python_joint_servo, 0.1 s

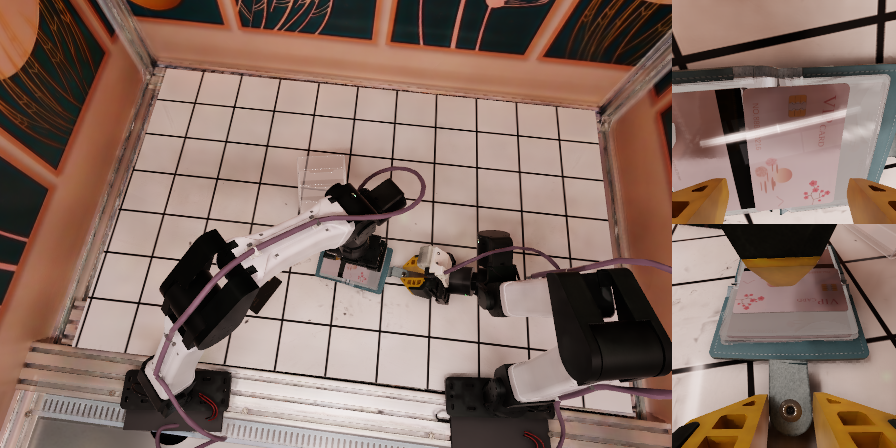R joints 7 98 19 22 -59 -52, 234 -139 17, 20 88 -44, 97 -24 -3, 20. L joints -50 123 95 -59 5 -36, 260 -31 40, -2 -10 -99, -26 -96 11, 58. Camera 17 12 868, 36 0 -93, 2 -100 1
right.servo_j([0.121, 1.713, 0.324, 0.392, -1.024, -0.905])
right.gripper.move(0.020)
left.servo_j([-0.877, 2.153, 1.666, -1.022, 0.088, -0.622])
left.gripper.move(0.058)

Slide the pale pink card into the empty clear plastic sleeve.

right.gripper.move(0.018)
left.servo_j([-0.876, 2.169, 1.656, -0.994, 0.095, -0.624])
left.gripper.move(0.057)
